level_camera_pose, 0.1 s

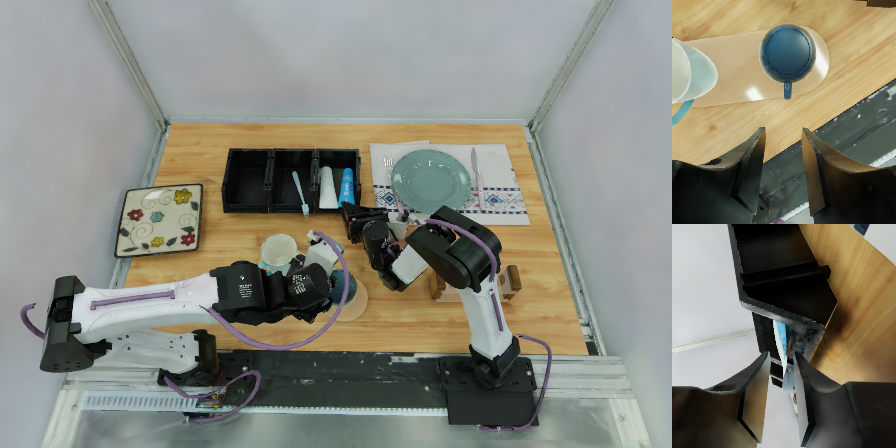R 21 889 566, -23 24 94, -1 97 -25, 21. L -54 780 289, 37 77 52, 81 0 -58, 35. Camera 947, -1 86 51, 100 1 0
R505722391477524594499597475021 L487695322537577552581500442035

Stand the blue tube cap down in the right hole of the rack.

R505722394478523595499597476021
